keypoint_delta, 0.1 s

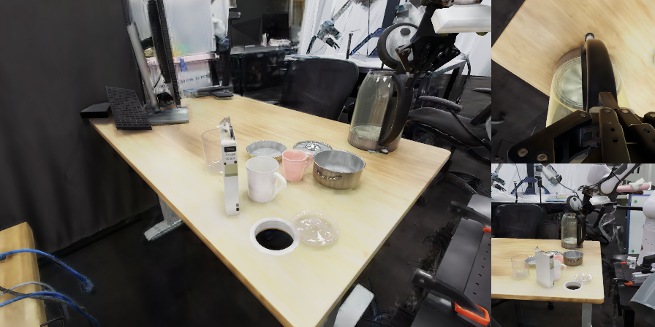R 401 120 601, 3 94 33, -99 0 11, 0. Camera 340, -1 49 87, 100 2 0

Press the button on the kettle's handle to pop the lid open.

R500493498500499499500500499
